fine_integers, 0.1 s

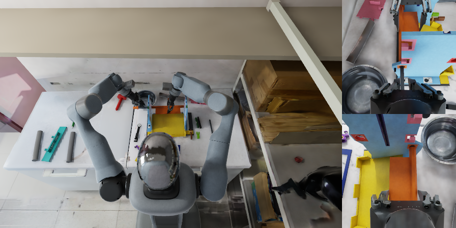R 578 -7 133, -2 26 -96, 100 3 -1, 69. L 593 164 148, 2 -49 -87, -100 -2 -2, 20. Camera -174 -43 1177, 56 1 -83, 1 -100 -1
57782,-697,13284,-20407,-21084,-2659,6897,59349,16377,14846,19544,-19246,5327,1996

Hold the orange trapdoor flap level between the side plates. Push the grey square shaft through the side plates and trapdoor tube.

57778,-702,13282,-20399,-21080,-2665,2814,57699,17149,16833,19285,-19248,5201,1756
